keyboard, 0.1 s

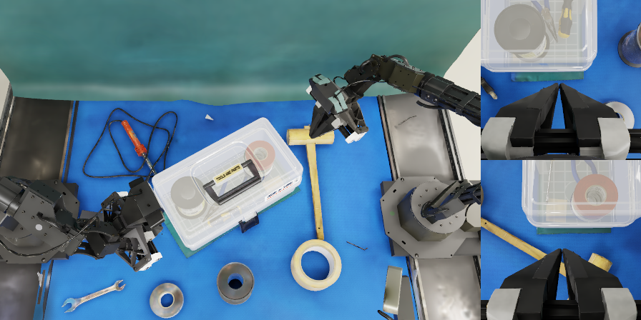R 181 837 436, -50 81 -31, -53 -1 85, 0. L -151 844 223, 49 82 31, 52 1 -85, 0. Camera 1018, 2 91 40, 100 -2 0

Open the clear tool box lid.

R> a1 f12 s7 L> d5 f12 s3
